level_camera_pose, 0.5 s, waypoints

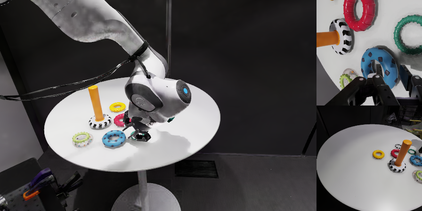R -126 465 596, -57 72 40, 59 70 -41, 33. Camera 518, -1 50 87, 100 1 0
R468616399443572540559570459033

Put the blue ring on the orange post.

R466614392444573539560568458033
